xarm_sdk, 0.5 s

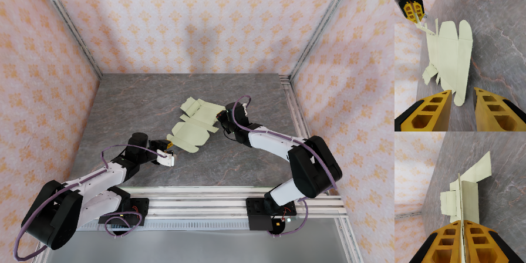R 384 -111 117, 75 28 -60, -40 -53 -74, 1. L 236 118 81, 49 -68 -55, -70 8 -71, 26. Camera -111 2 851, 49 0 -87, 0 -100 0
right.set_servo_cartesian([384.1, -111.2, 117.0, -129.1, -16.4, -56.5])
right.set_gripper_position(7)
left.set_servo_cartesian([236.3, 118.1, 80.9, -127.9, -25.8, -125.4])
left.set_gripper_position(241)

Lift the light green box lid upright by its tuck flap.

right.set_servo_cartesian([384.0, -111.2, 116.9, -129.1, -16.4, -56.5])
right.set_gripper_position(0)
left.set_servo_cartesian([240.6, 116.9, 77.2, -122.8, -21.2, -127.5])
left.set_gripper_position(251)
